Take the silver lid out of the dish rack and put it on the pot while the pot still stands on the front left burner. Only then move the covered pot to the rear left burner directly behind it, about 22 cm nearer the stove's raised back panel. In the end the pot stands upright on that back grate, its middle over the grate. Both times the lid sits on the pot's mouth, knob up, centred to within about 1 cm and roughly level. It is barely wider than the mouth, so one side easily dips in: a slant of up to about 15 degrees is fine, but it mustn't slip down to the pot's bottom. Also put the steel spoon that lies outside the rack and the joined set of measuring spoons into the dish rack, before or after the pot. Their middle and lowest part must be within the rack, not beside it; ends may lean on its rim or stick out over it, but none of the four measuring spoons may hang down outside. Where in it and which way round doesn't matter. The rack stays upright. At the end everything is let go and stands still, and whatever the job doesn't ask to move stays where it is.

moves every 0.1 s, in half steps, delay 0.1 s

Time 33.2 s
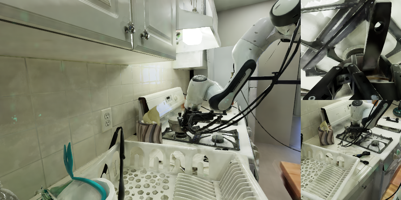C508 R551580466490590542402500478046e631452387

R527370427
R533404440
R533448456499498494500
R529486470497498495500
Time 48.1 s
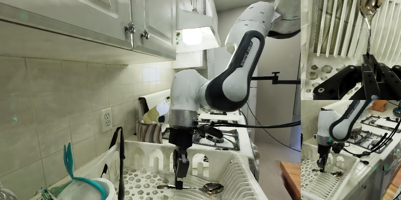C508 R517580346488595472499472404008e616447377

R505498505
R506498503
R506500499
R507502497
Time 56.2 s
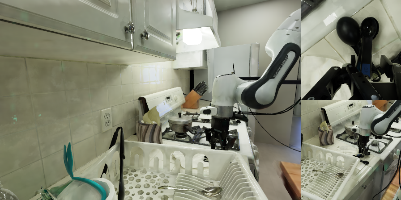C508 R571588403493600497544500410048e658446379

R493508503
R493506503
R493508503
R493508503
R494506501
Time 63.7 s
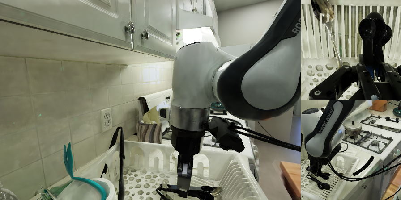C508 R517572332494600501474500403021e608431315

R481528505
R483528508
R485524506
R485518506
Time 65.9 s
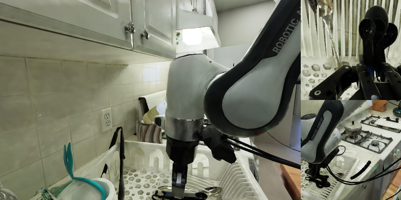C508 R515577333494600502475501403021e602435311

R502498498498500500530
R502496498498500500530
R502496498498500500522
R509460495498500500520
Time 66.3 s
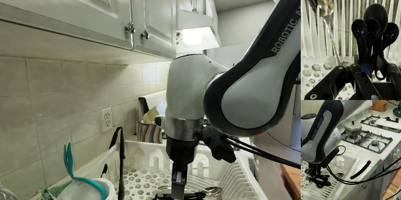C508 R515577333494600502475500403042e603435311

R515424492498500500512
R523390491500500500513
R536374485496502497508
R547372480494504497513
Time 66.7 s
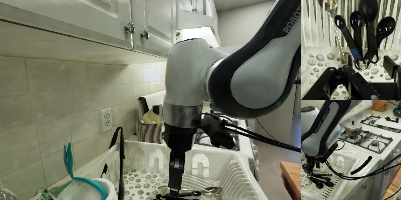C508 R513565334492600505477503403064e611431318

R553376479493504495507
R547414482492506497506
R538452487494506497500e562492588
R531486492497504495500
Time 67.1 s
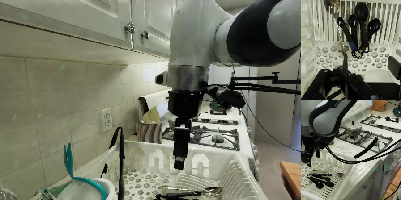C508 R516549332491600502477500403071e623426331

R527508496501504494500
R521514497505504495500
R518512501507504495500
R512508502505504495500
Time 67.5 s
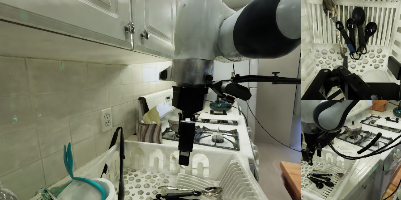C508 R519549331492600501476499403071e627426336

R508504503
R501500504
R499498506
R497496504
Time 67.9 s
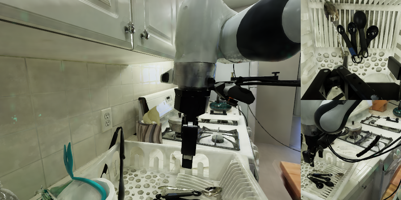C508 R520549331494600502475500403071e627426336

R498496502
R496496499
R496496499
R498496500
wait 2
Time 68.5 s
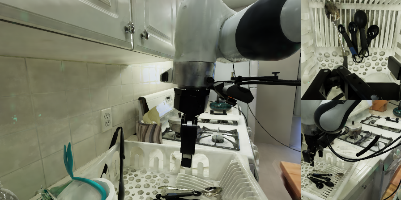C508 R520549332494600502475500403071e627426337

hold
hold
hold
hold
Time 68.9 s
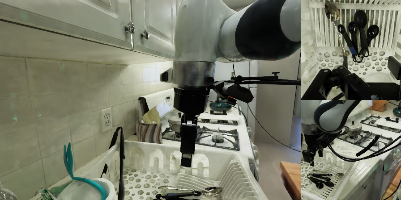C508 R520549332494600502475500403071e627426337

hold
hold
hold
hold
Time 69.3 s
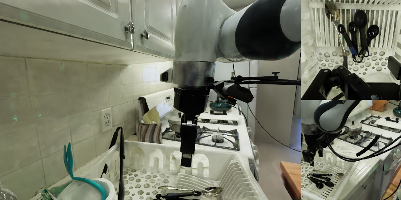C508 R520549332494600502475500403071e627426337

hold
hold
hold
hold
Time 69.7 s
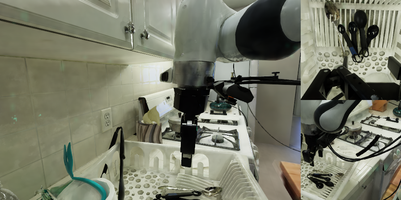C508 R520549332494600502475500403071e627426337

done
